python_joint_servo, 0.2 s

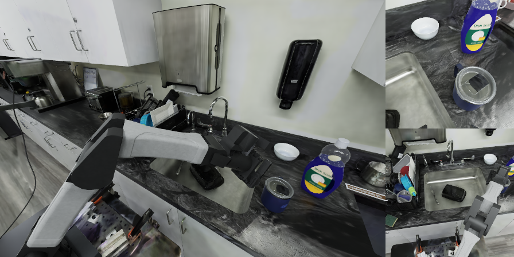R joints -40 133 108 -13 -4 -5, 479 -384 291, 66 -45 -61, -55 -84 2, 62. Camera 73 -404 721, 72 46 -52, 52 -85 -3
arm.servo_j([-0.690, 2.321, 1.891, -0.222, -0.074, -0.088])
arm.gripper.move(0.062)

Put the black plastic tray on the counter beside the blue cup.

arm.servo_j([-0.650, 2.223, 1.843, -0.237, -0.112, -0.100])
arm.gripper.move(0.061)
